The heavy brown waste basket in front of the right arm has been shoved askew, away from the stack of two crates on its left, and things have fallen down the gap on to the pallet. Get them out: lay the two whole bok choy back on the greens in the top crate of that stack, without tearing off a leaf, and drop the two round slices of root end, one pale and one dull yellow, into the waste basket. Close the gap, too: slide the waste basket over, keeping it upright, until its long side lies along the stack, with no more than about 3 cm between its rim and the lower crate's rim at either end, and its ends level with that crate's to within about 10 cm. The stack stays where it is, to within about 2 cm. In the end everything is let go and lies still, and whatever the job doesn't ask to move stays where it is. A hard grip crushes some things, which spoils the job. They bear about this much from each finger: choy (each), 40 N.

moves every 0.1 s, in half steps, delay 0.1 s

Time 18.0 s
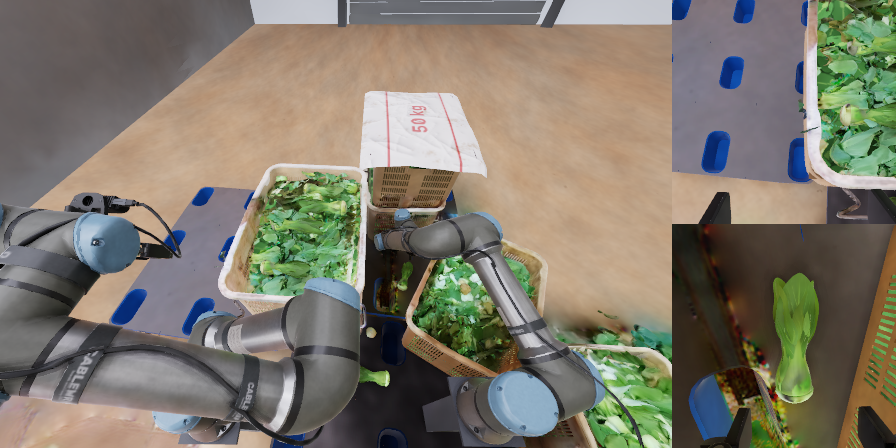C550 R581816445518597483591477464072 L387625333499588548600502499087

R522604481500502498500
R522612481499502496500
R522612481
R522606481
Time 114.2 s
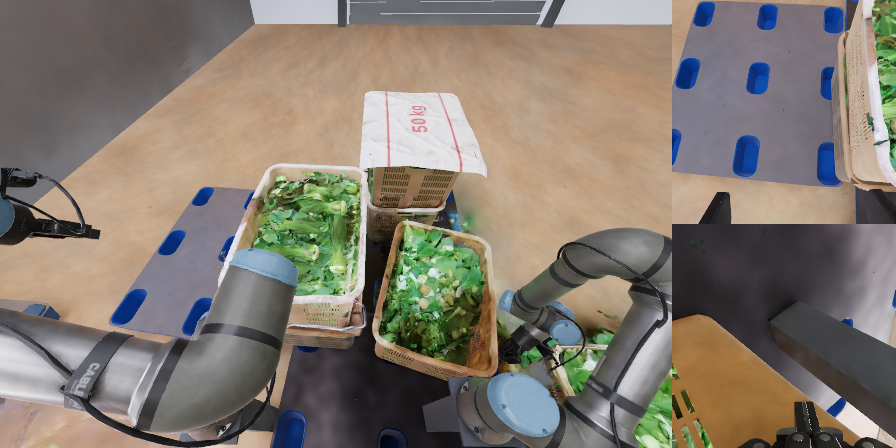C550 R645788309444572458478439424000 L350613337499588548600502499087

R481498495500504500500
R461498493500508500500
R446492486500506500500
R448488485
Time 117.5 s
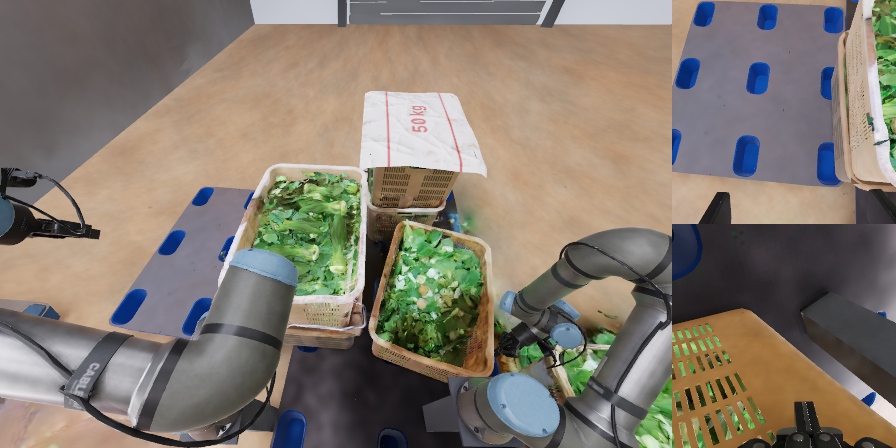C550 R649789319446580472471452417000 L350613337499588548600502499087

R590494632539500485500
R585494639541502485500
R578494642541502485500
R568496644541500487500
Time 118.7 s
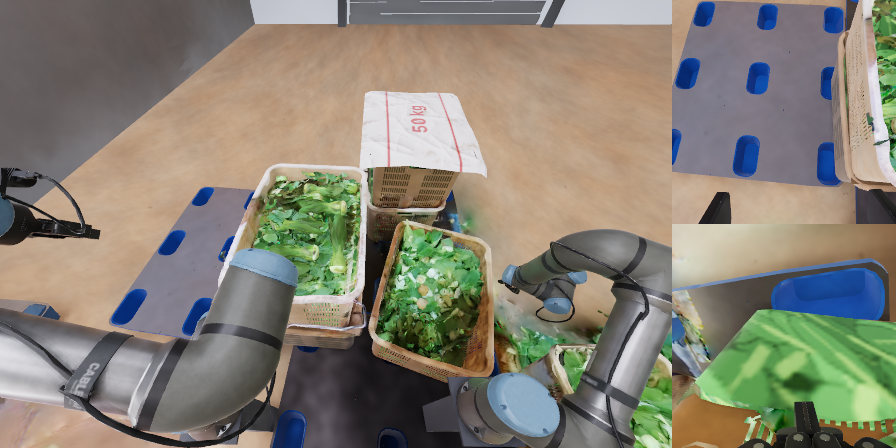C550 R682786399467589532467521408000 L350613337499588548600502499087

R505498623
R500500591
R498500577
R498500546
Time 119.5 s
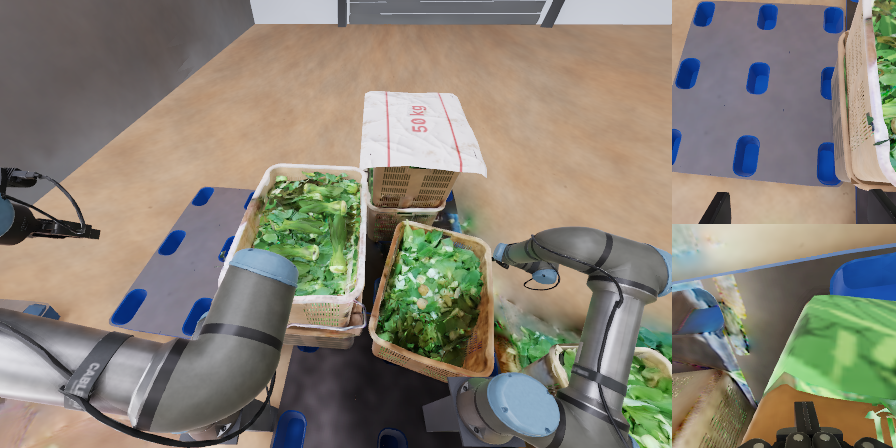C550 R683786426466588532467521408000 L350613337499588548600502499087

hold
R487498518
R475498536498502500500
R467480551
R469466551
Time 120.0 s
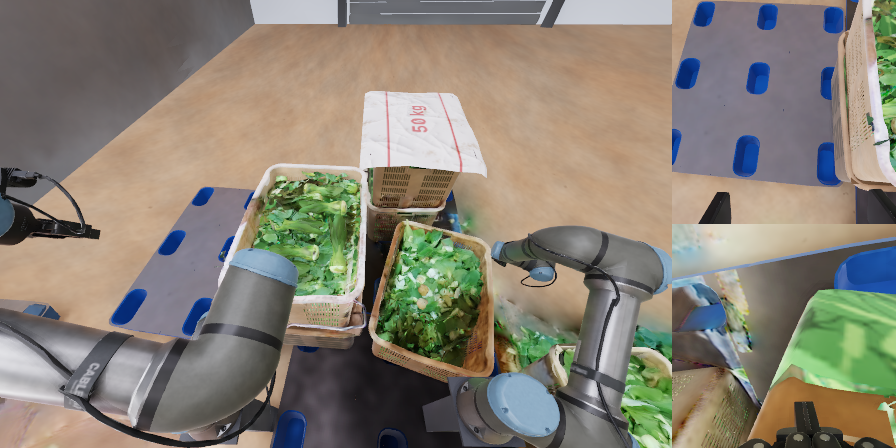C550 R680785430467589532467521408000 L350613337499588548600502499087

R469466551
R500500500500500500500
R500500500500500500500
R516506480
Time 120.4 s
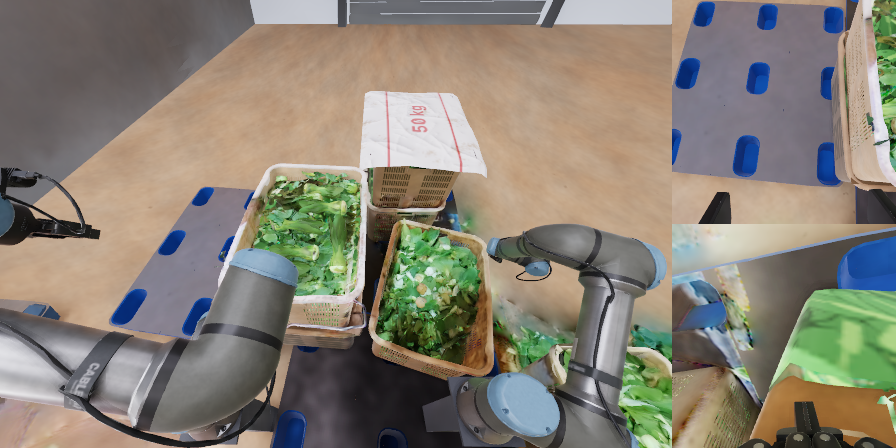C550 R678786432467590530466519408000 L350613337499588548600502499087

R505496493
R505498495
R500496502
R500494502
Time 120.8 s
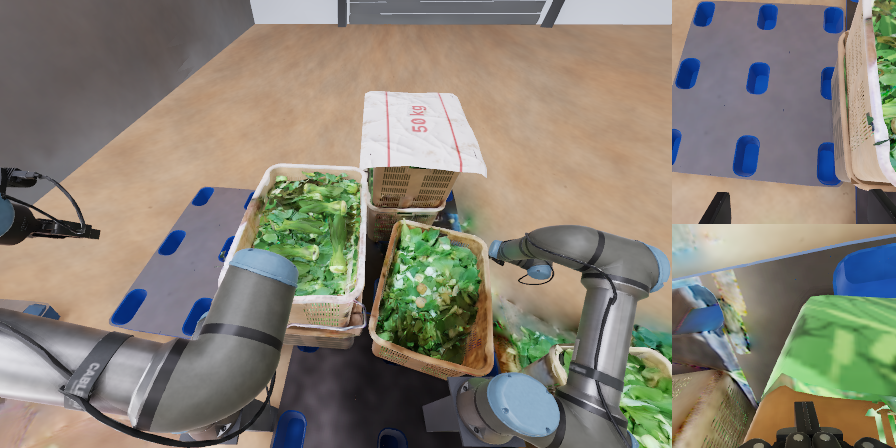C550 R679787430467589531466519408000 L350613337499588548600502499087

R488484520502496500500
R477474539504492501500
R468466555504492501500
R468464553
R500500500500500500500
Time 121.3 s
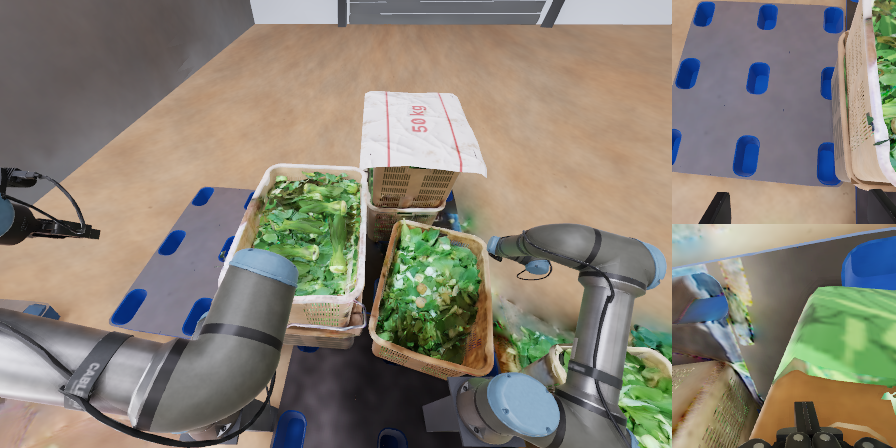C550 R677785434466589530469519407000 L350613337499588548600502499087

R500500500
hold
R506504491
hold
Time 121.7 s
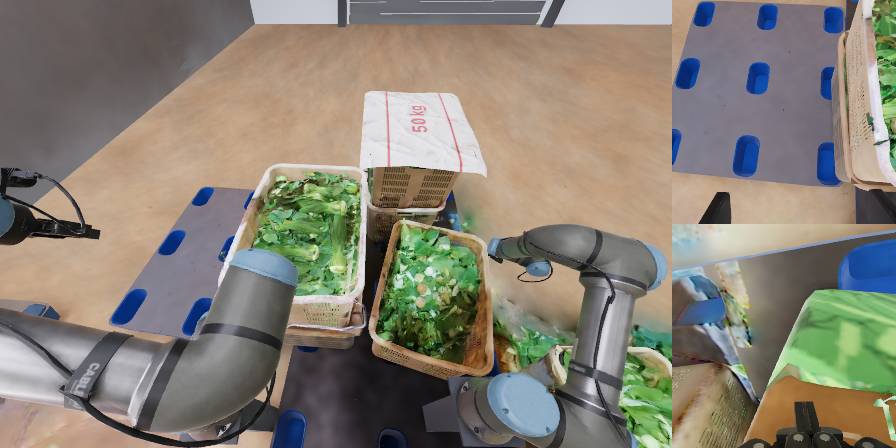C550 R677785433466589530469520407000 L350613337499588548600502499087

hold
R490488521
R478476541502500502500
R468472553
R500500500500500500500
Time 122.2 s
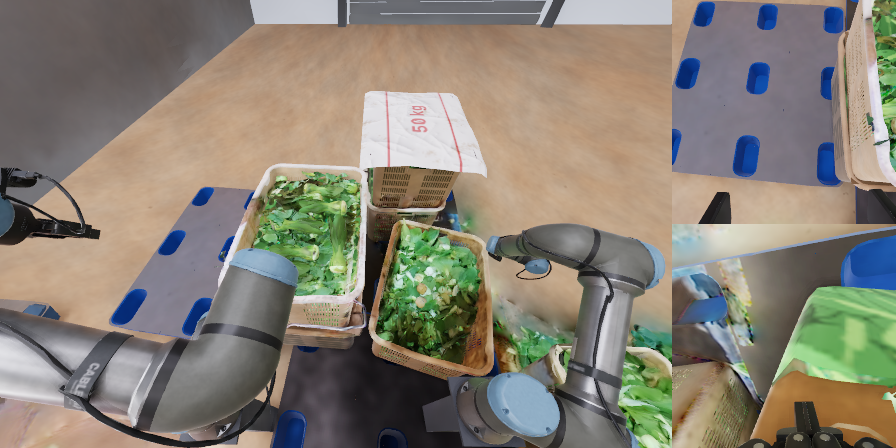C550 R677785434466589529469519407000 L350613337499588548600502499087

R500500500
hold
R504504491
hold
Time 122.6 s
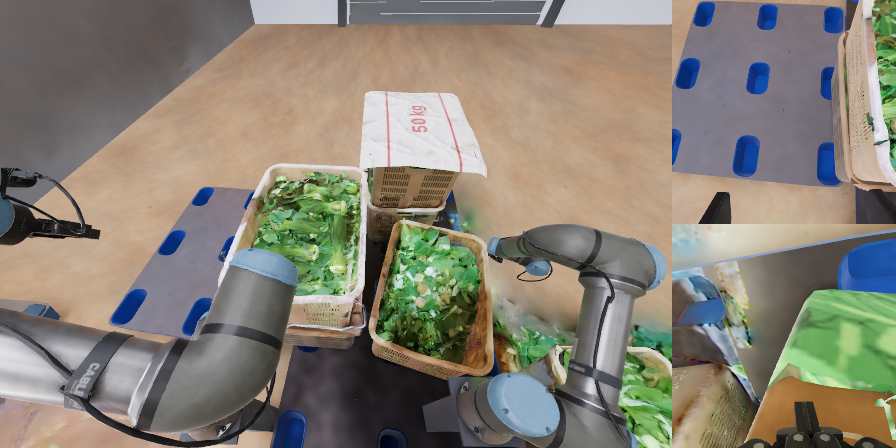C550 R677785433466589530469519407000 L350613337499588548600502499087

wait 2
R490486521
R478474541504498501500
R470470556
R463468560
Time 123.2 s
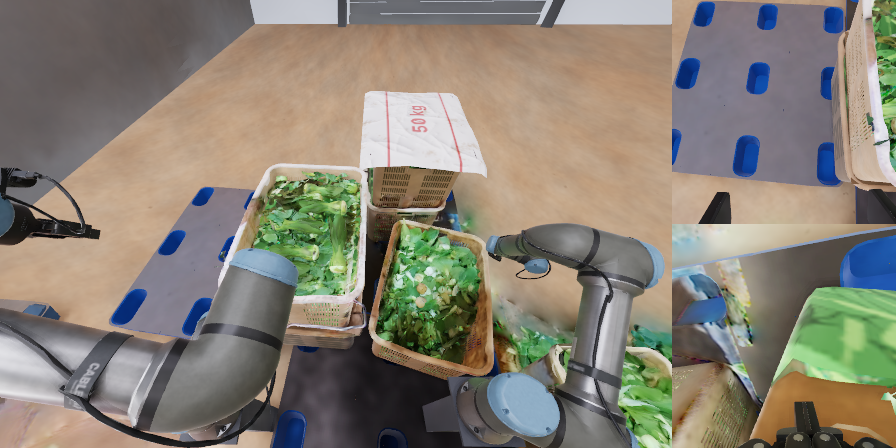C550 R676785435466590529469518407000 L350613337499588548600502499087

R500500500500500500500
R500500500
R520512467
R512504480
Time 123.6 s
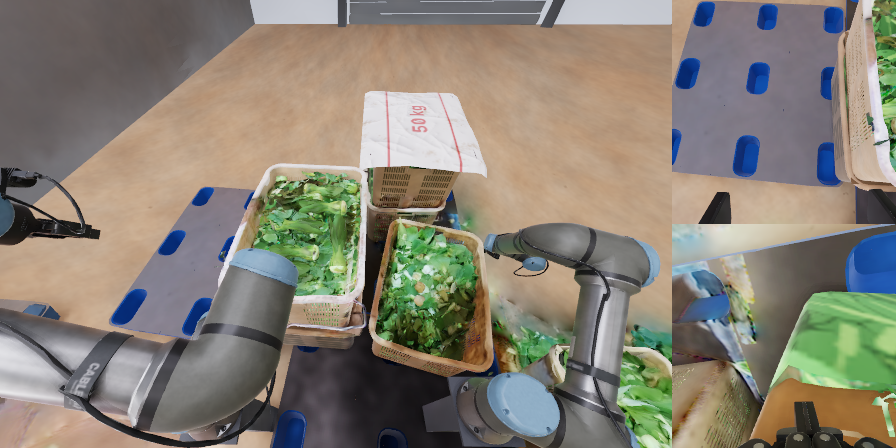C550 R676785437466590529469518407000 L350613337499588548600502499087

R505498497
R502496502
R488500520504494499500
R477502539506488499500
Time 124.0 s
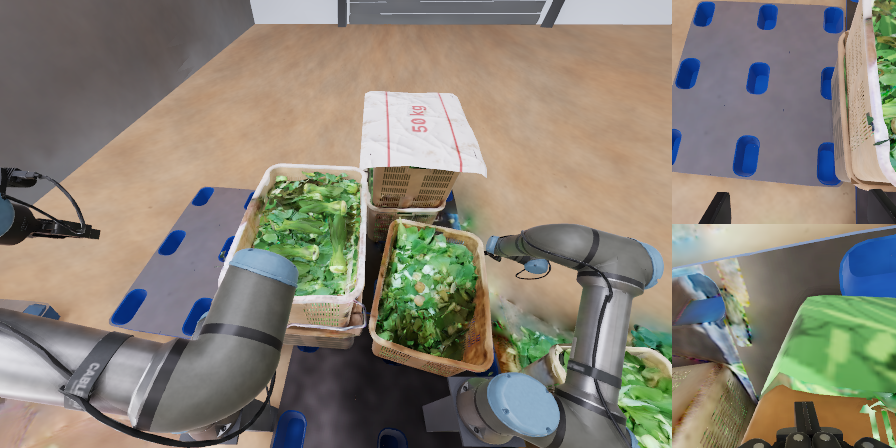C550 R676785435466589529469518407000 L350613337499588548600502499087

R466486553506490499500
R465470549
R463470548
R455470561
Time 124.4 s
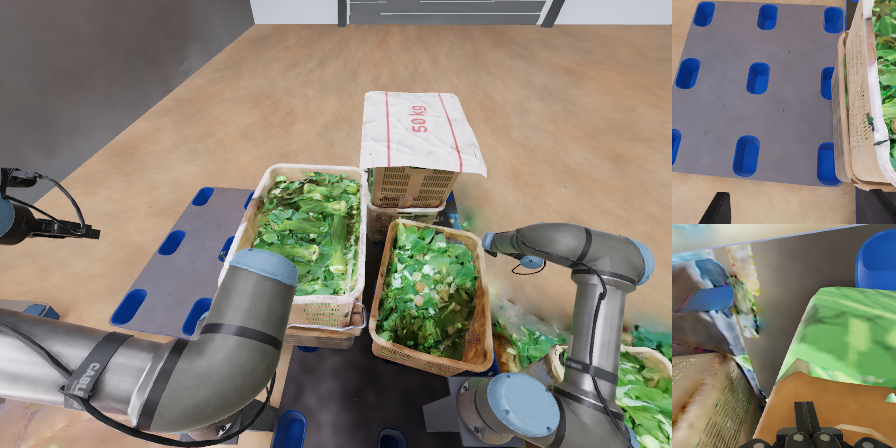C550 R672784441466589529473520406000 L350613337499588548600502499087

R500500500500500500500
R500500500
R524508470
R516504478
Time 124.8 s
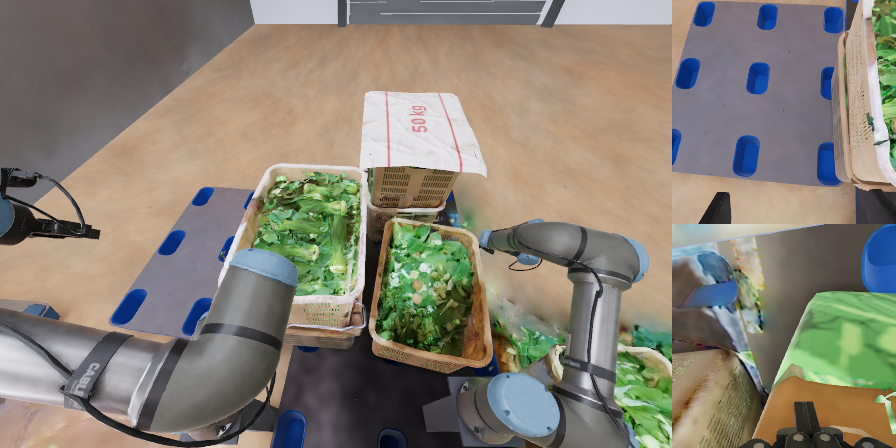C550 R671784443466589529473520406000 L350613337499588548600502499087

R505498497
hold
hold
R487500518504494501500
R472506534504488501500
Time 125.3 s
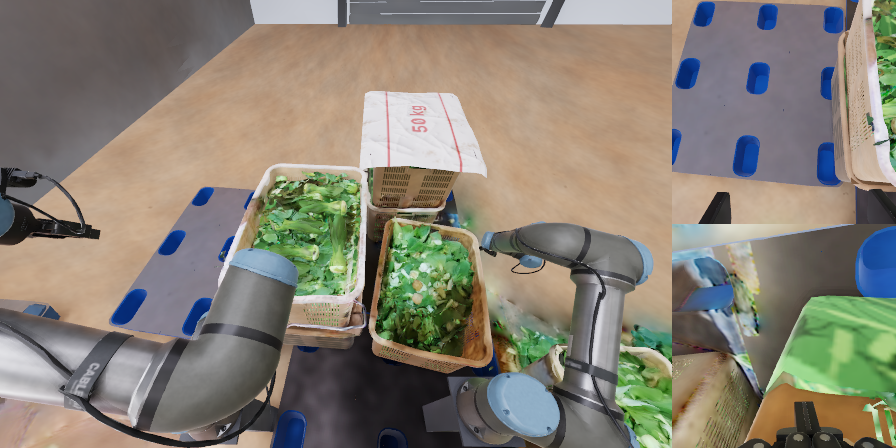C550 R672784442465589529473520406000 L350613337499588548600502499087

R461490548504490501500
R459474546
R461472546
R500500500
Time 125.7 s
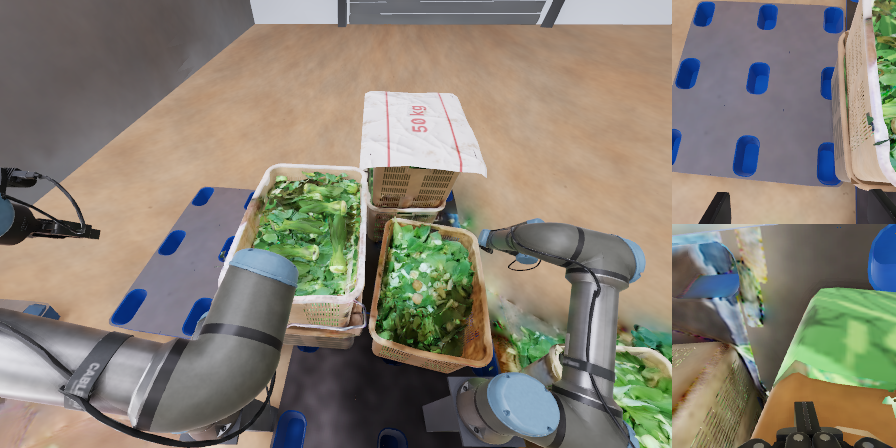C550 R669784446464589529477521405000 L350613337499588548600502499087

R500500500
R515500486
R506498489
R505500495
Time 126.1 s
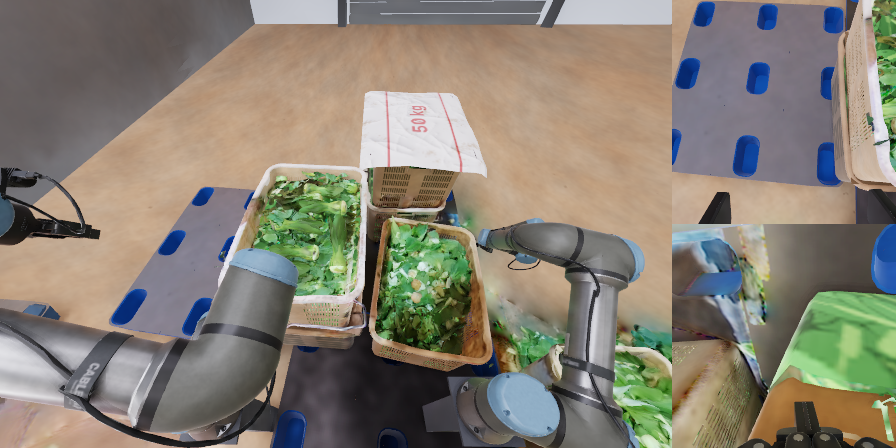C550 R669784447464588529477522405000 L350613337499588548600502499087

hold
hold
R485500516498496500500
R468498531498494500500
R458488543
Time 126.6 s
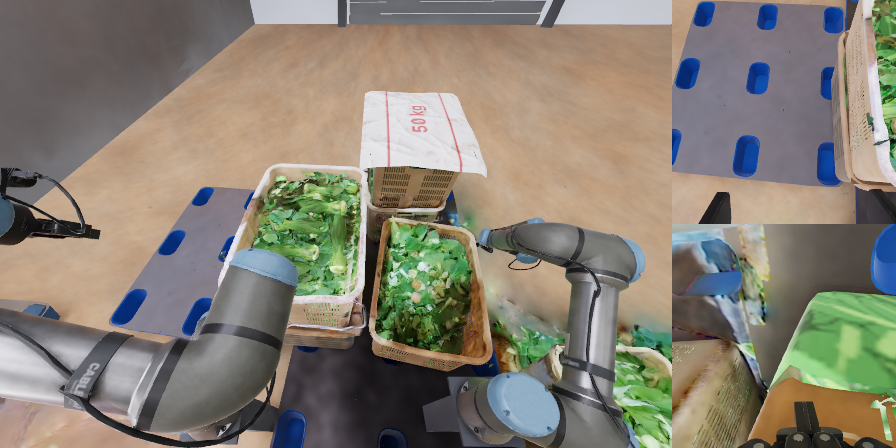C550 R668783448463589528478522405000 L350613337499588548600502499087

R458480541
R500500500500500500500
R500500500
hold
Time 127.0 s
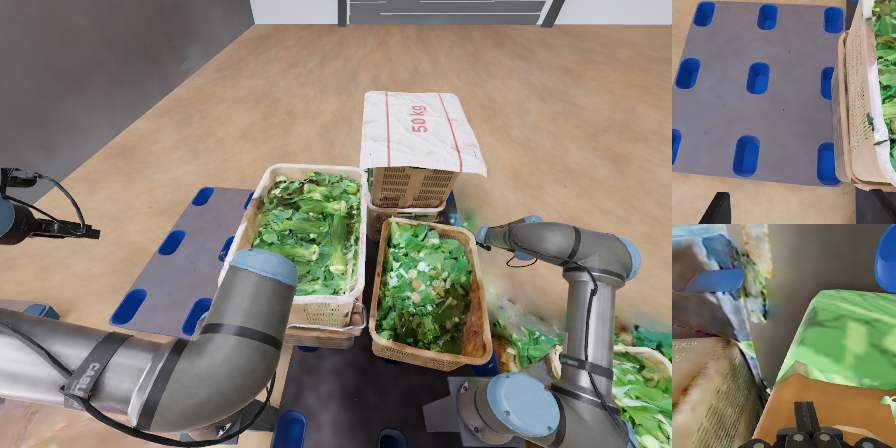C550 R667784449464589528479521404000 L350613337499588548600502499087

R505504493
hold
R485494514
R471490525499498504500
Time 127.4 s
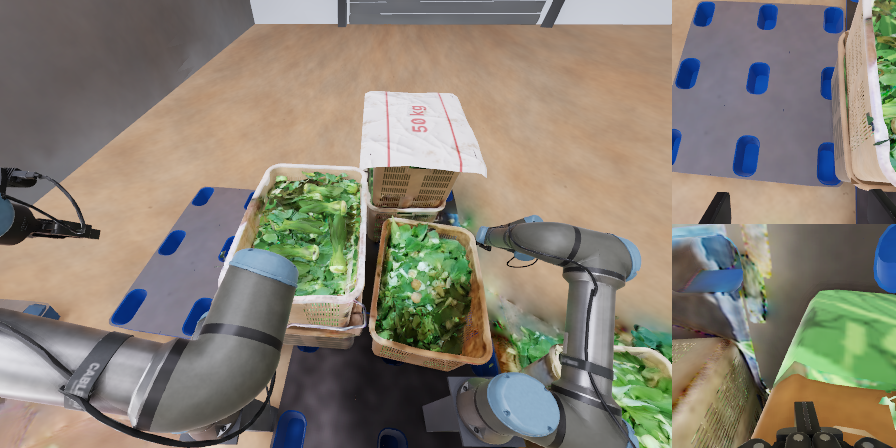C550 R667784449464589527479521404000 L350613337499588548600502499087

R460482540
R500500500500500500500
R500500500
R519512475
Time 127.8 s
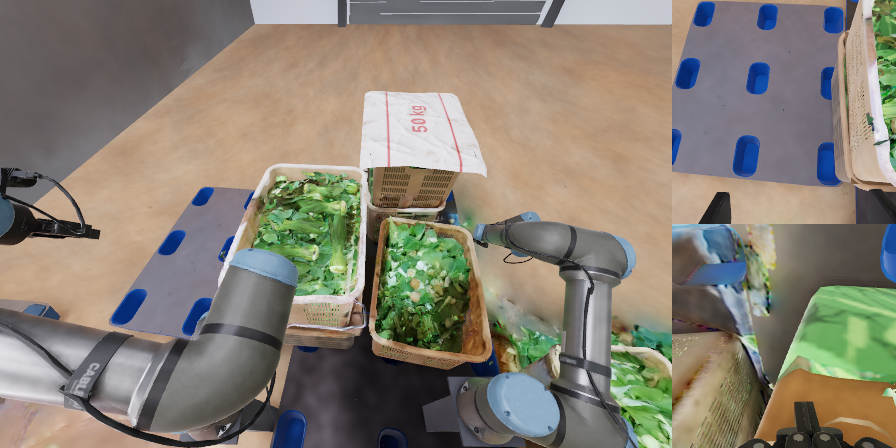C550 R665783452463589527479520404000 L350613337499588548600502499087

R517510475
R507500495
hold
hold
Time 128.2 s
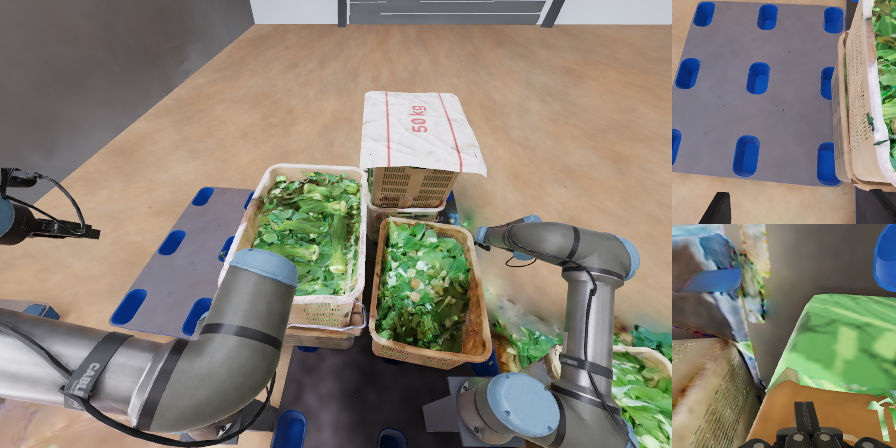C550 R667784449464589527479520404000 L350613337499588548600502499087

R485498518502496500500
R470496533502492502500
R457486545502494502500
R458482541
R500500500
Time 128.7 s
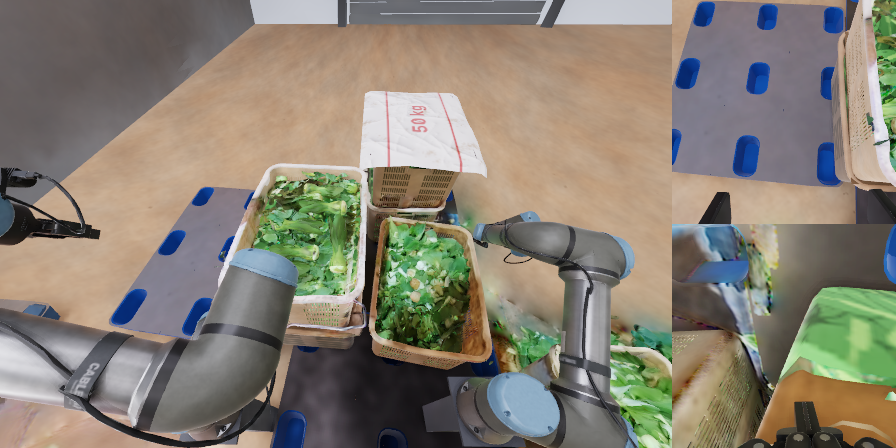C550 R664783453463589527482521404000 L350613337499588548600502499087

R500500500
R513506484
R509508483
R505504495
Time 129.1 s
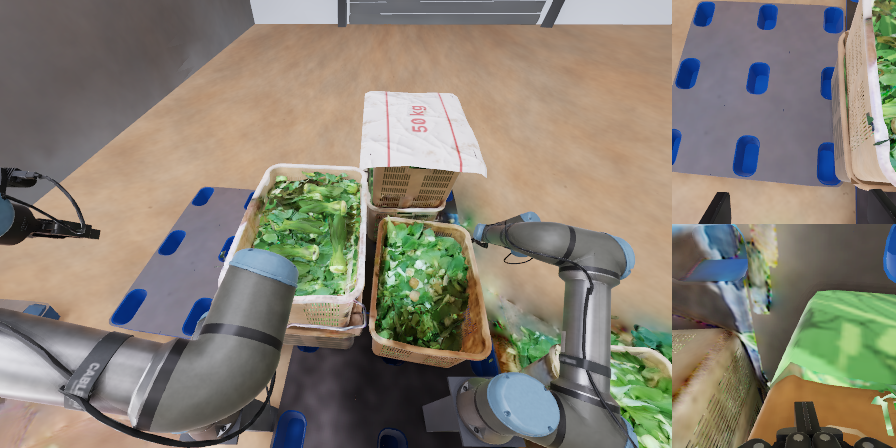C550 R665783452462589527482521404000 L350613337499588548600502499087

hold
R483504513
R466506529498496500500
R456494543
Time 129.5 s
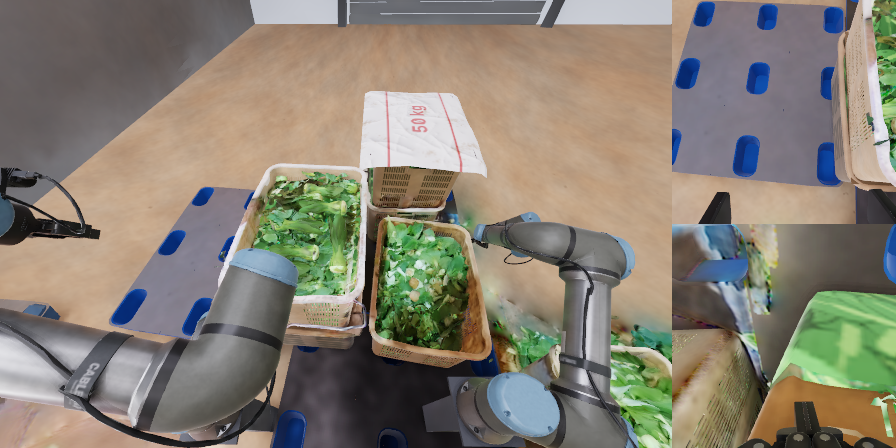C550 R664783453462589527482521404000 L350613337499588548600502499087

R458484541
R500500500500500500500
R500500500
R512506488
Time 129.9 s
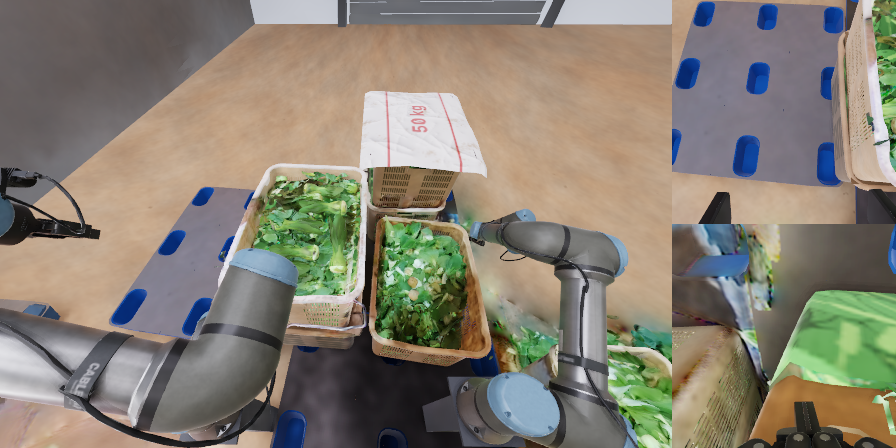C550 R661783456463589525483520404000 L350613337499588548600502499087

R509506483
R505502497
hold
hold
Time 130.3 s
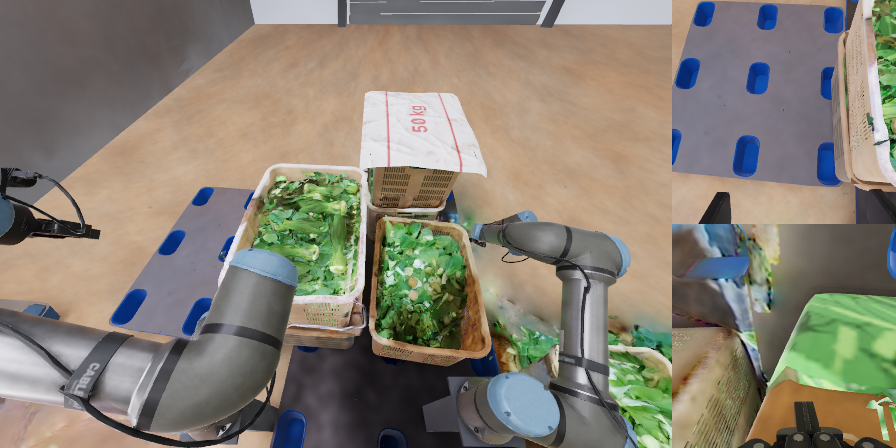C550 R663784454463589526483521404000 L350613337499588548600502499087

R486506512500496502500
R473512526502492502500
R463498534500494502500
R463480534
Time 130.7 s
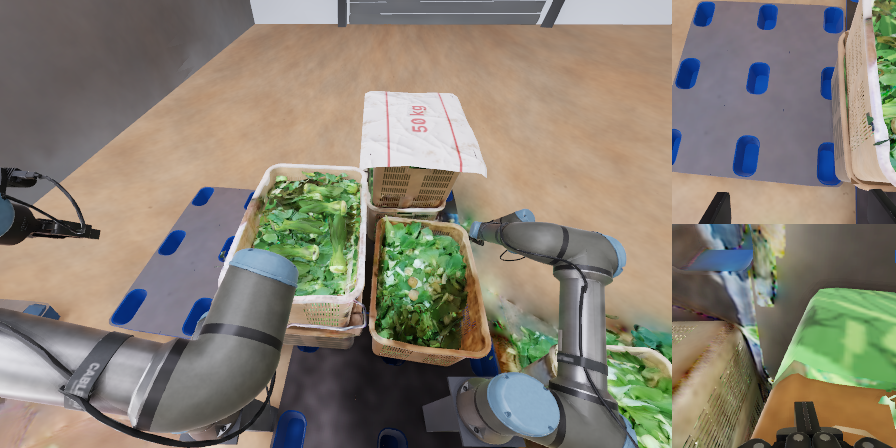C550 R660784457461589526485521403000 L350613337499588548600502499087

R461474536
R451472548
R500500500500500500500
R500500500
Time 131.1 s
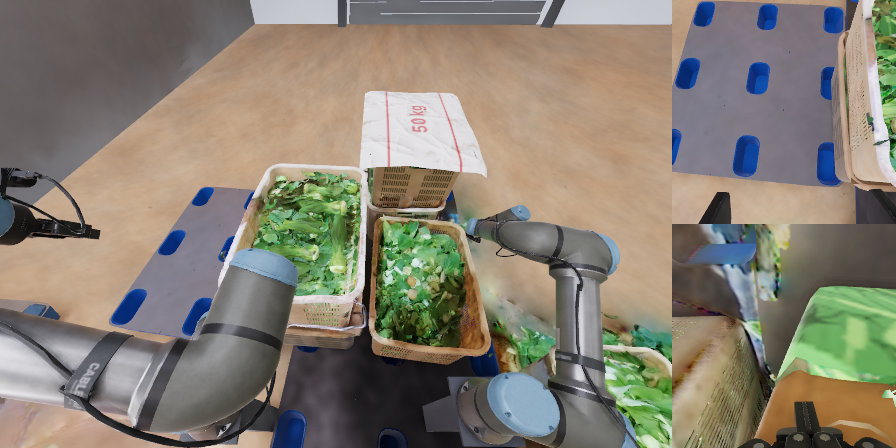C550 R657783461462589524485520403000 L350613337499588548600502499087

R515504482
R508502487
R505500495
hold
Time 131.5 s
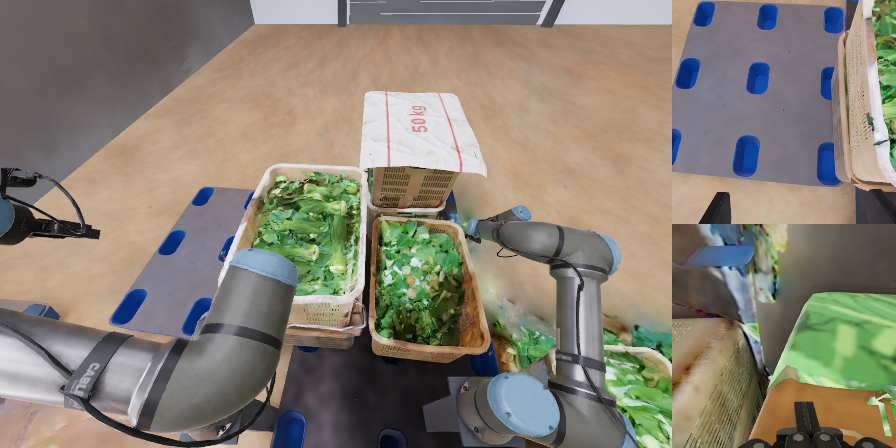C550 R658784459462589524485519403000 L350613337499588548600502499087

R485500514502494500500
R469502527504490503500
R457490537504490503500
R457482535
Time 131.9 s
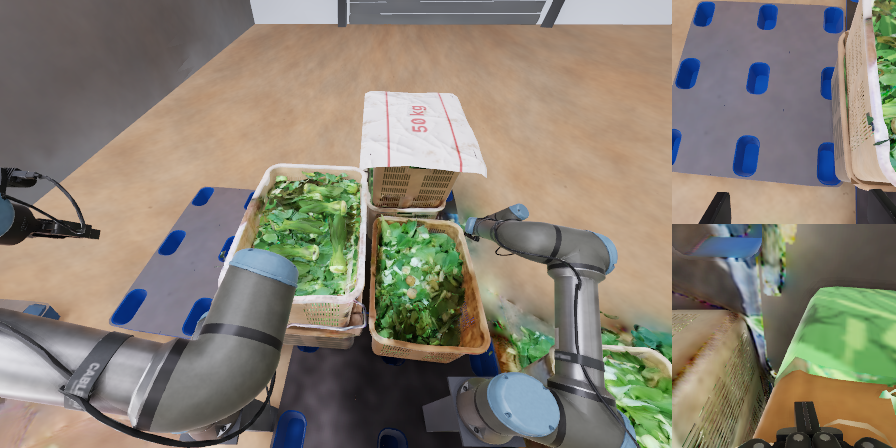C550 R656783462461589524488521403000 L350613337499588548600502499087

R500500500500500500500
R500500500
R527514476
R520514479
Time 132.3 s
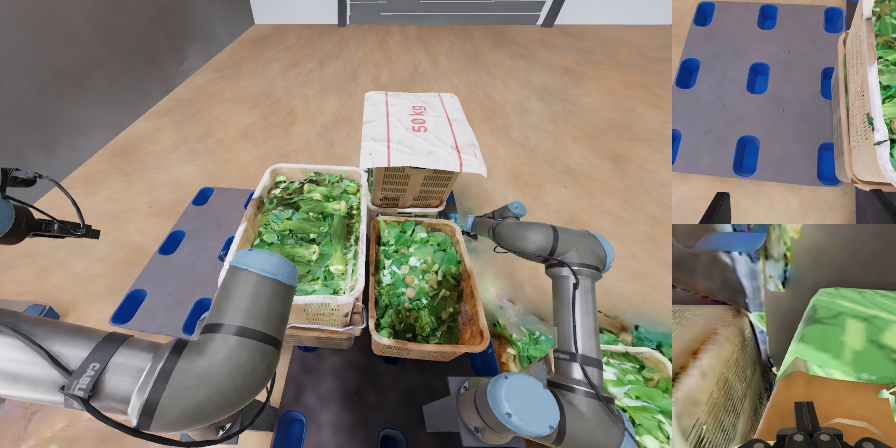C550 R655783463460589524489521403000 L350613337499588548600502499087

R505502497
hold
R498504498
R482512509500496502500
R466522520500494502500
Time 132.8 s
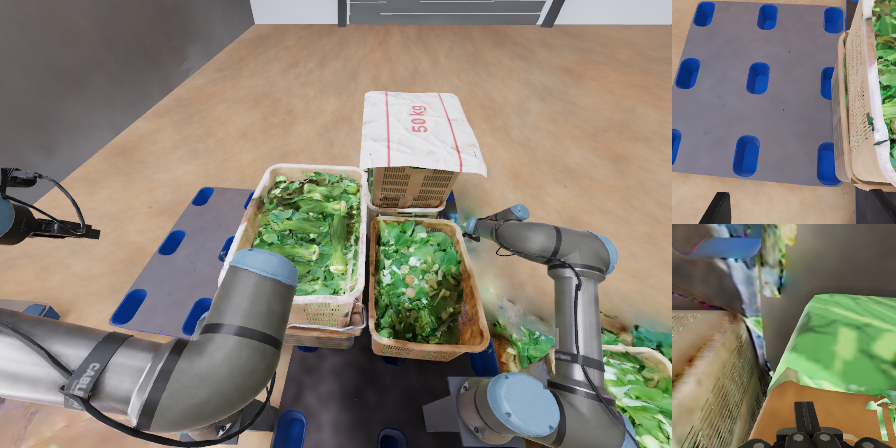C550 R657783462460589524489521403000 L350613337499588548600502499087

R458504531
R460480531
R461472534
R451468544
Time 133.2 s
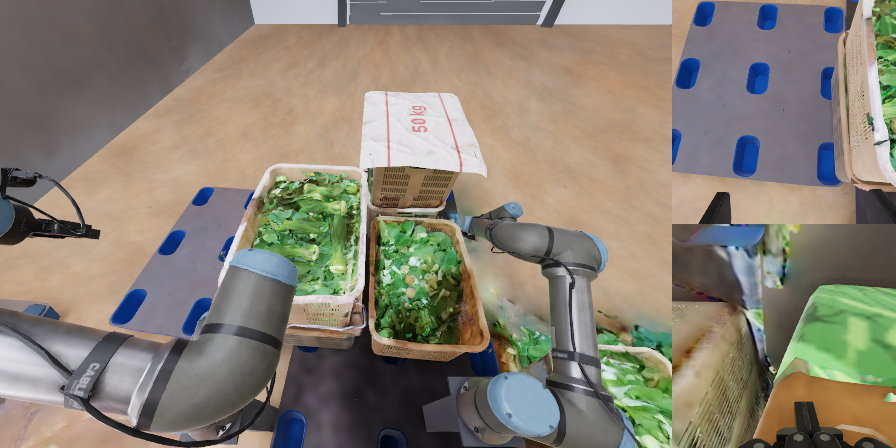C550 R651784466460589522490520402000 L350613337499588548600502499087

R461474536
R500500500500500500500
R500500500
R521508483
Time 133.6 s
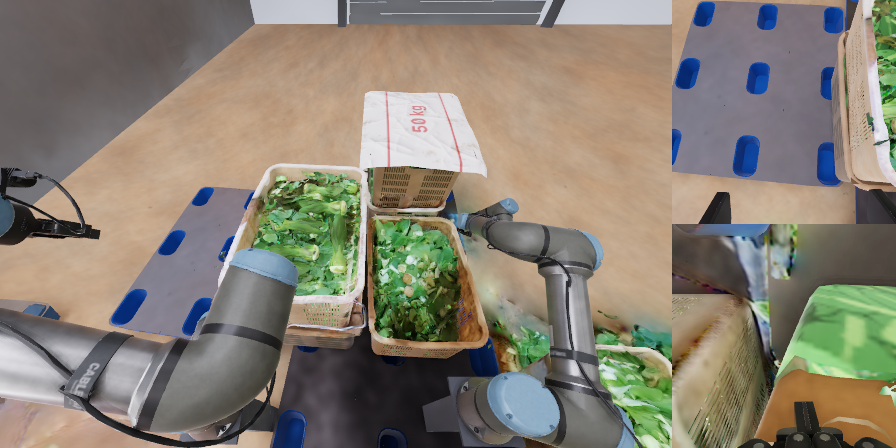C550 R648783469460589522490520402000 L350613337499588548600502499087

R515506484
R505500495
hold
hold
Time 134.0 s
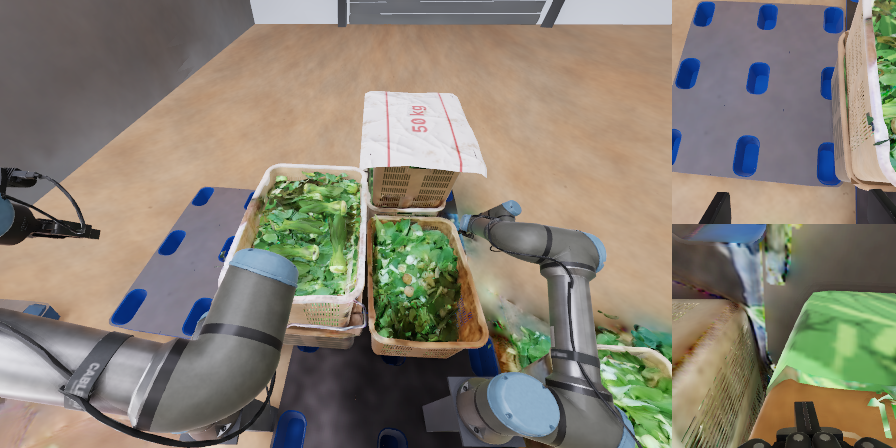C550 R651784467460589522490519402000 L350613337499588548600502499087

R488502510502494498500
R474506520504490499500
R464496528502490500500
R465484524
R474482518
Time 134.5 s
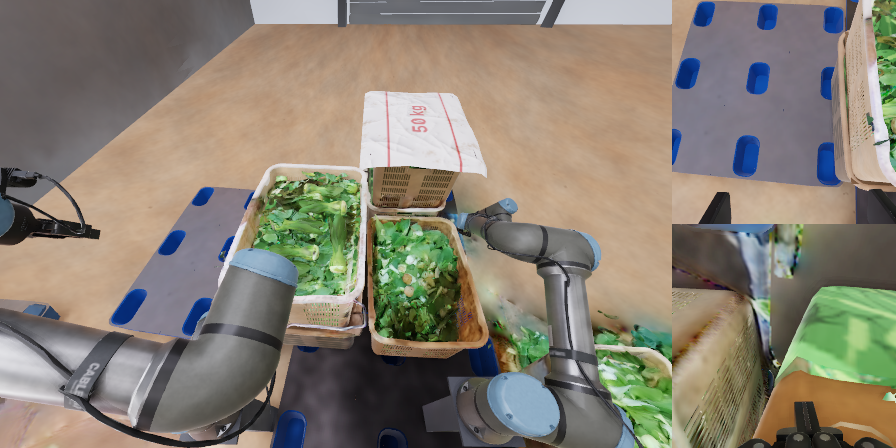C550 R647784470459589521495521402000 L350613337499588548600502499087

R500500500500500500500
R500500500
R514510490
R510508488
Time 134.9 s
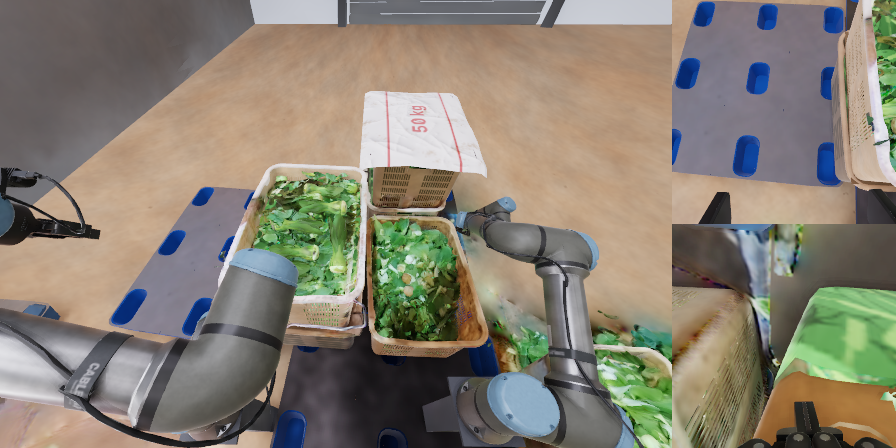C550 R647784470459589520495520402000 L350613337499588548600502499087

R505504497
R500504498
hold
hold
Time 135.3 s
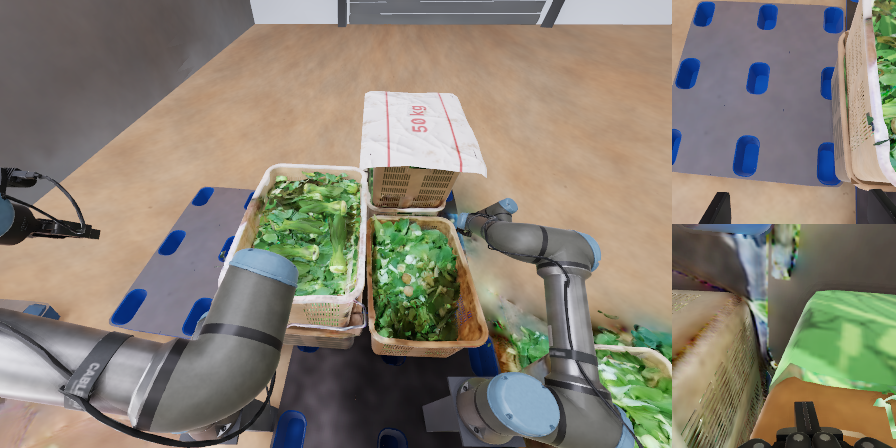C550 R648784469459589521495520402000 L350613337499588548600502499087

R498504498
R500504498
R512502492
R522502488
R551492475
R571484466
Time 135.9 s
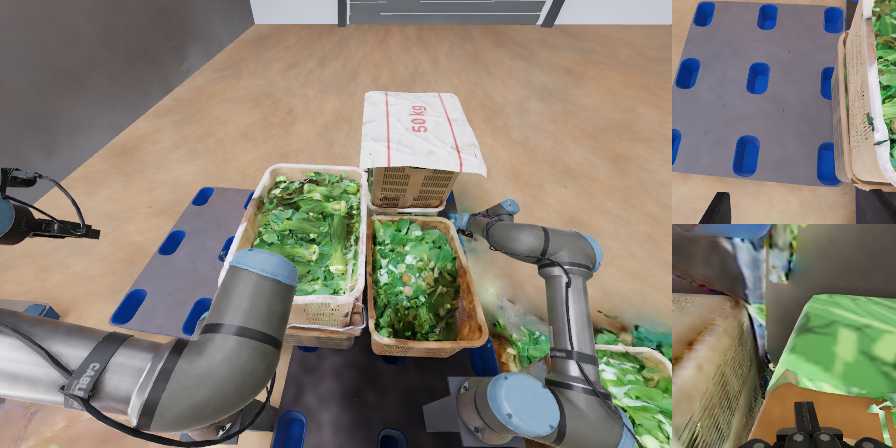C550 R651785468459589520495520402000 L350613337499588548600502499087

R593458456502500500529
R599440455502500500529
R588424461500500500540
R571424468500500500540
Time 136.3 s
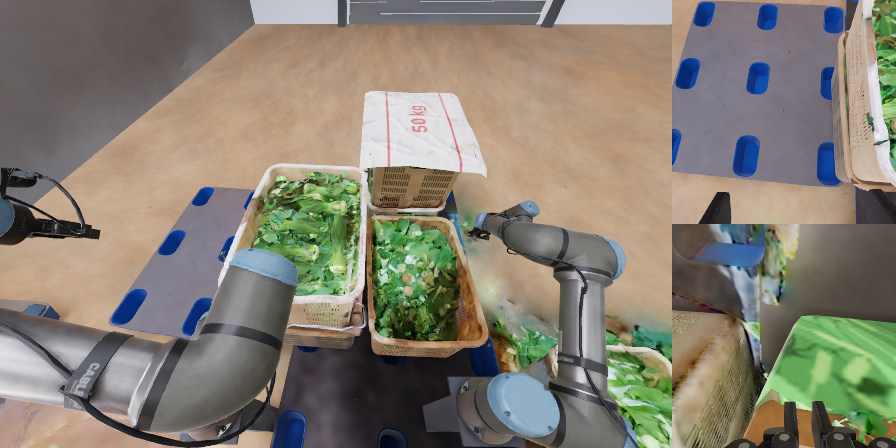C550 R667778460459589521495520402020 L350613337499588548600502499087

R544438479500500500540
R529454485502500500540
R511476494500500500536
R506488499500500500523
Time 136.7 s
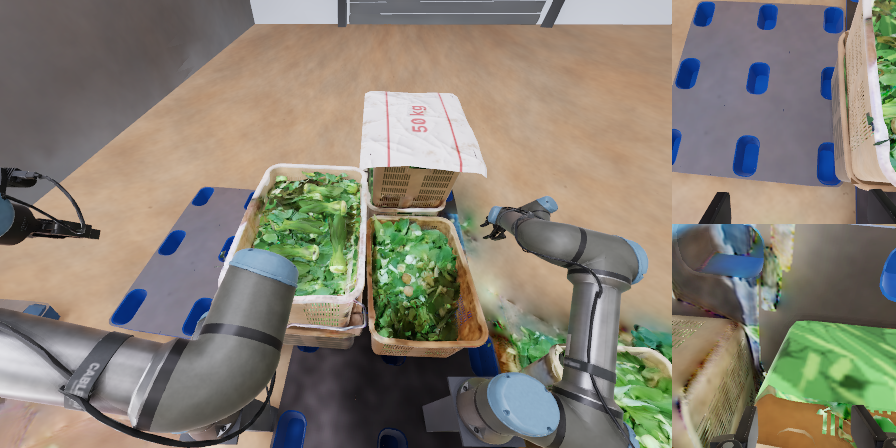C550 R675768456459589521495520402070 L350613337499588548600502499087

R502496502500500500511
R502496502
hold
hold
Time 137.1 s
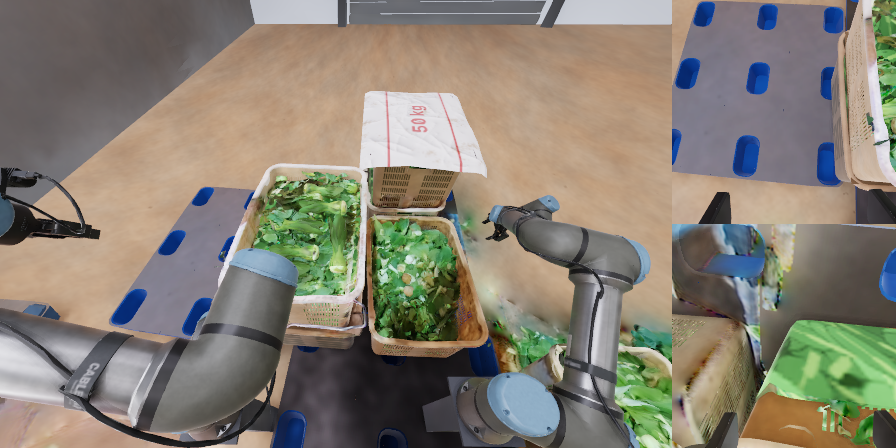C550 R675767456459589521495520402087 L350613337499588548600502499087

hold
hold
hold
hold
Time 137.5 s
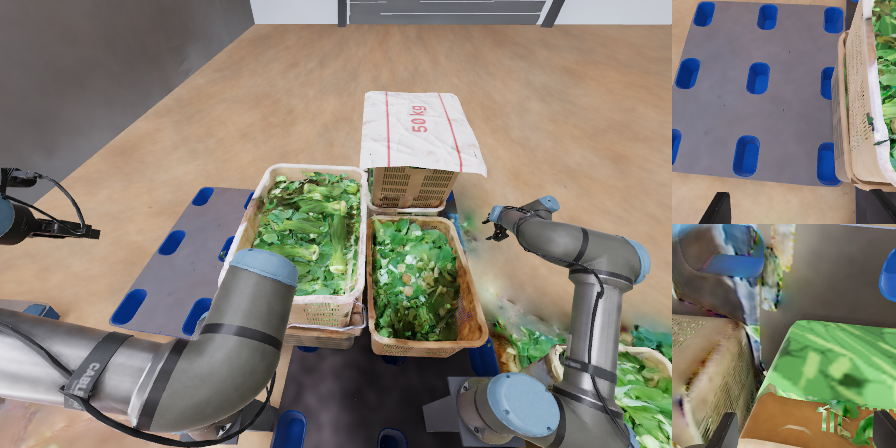C550 R675767456459589521495520402087 L350613337499588548600502499087

hold
hold
hold
hold
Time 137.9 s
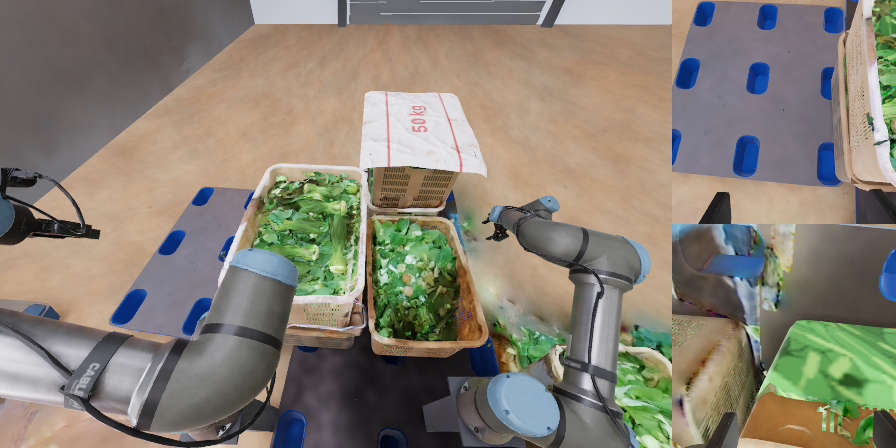C550 R675767456459589521495520402087 L350613337499588548600502499087

hold
hold
hold
hold
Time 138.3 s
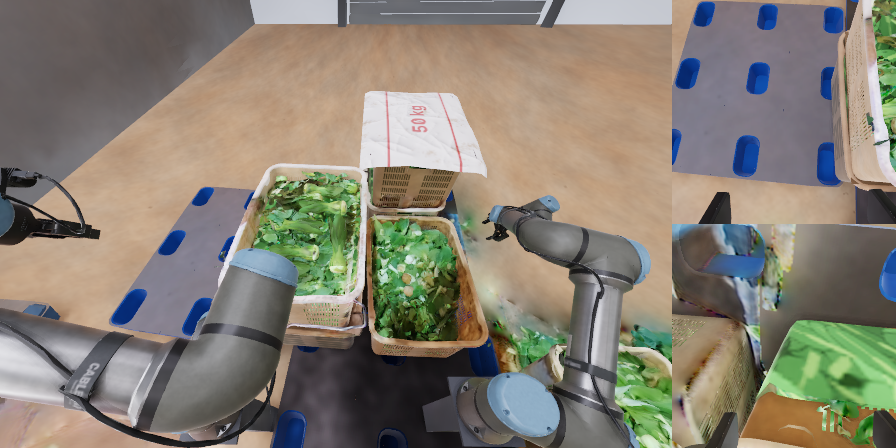C550 R675767456459589521495520402087 L350613337499588548600502499087

done
